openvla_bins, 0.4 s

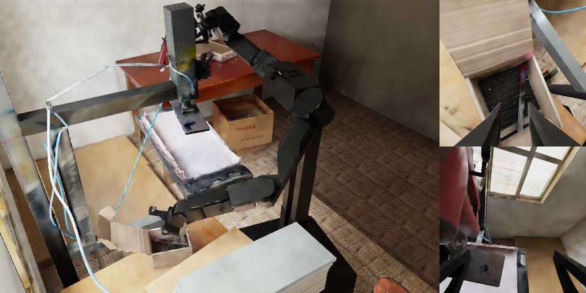R -137 -476 1698, -87 50 -4, -43 -70 57, 99. L -218 332 1585, -48 56 67, 14 -71 69, 30. Camera 1330, 0 -83 -56

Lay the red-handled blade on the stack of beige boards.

128 128 128 128 128 128 252 129 148 169 126 138 134 76
